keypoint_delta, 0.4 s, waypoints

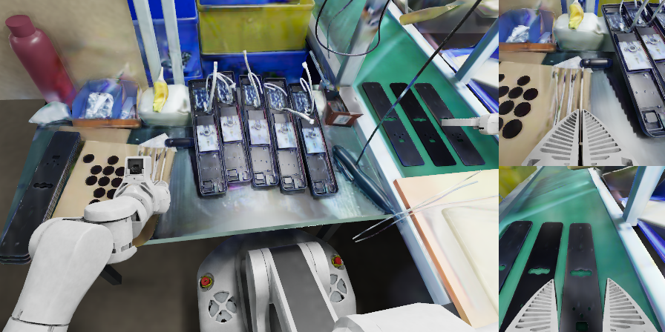R 729 666 663, -10 74 67, 99 0 14, 87. L -188 689 399, -3 74 67, 100 -1 6, 3. Camera 706, 6 82 56, 100 -7 0

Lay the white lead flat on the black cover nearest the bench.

R477414436484487504488474530 L508431492517497500526496506
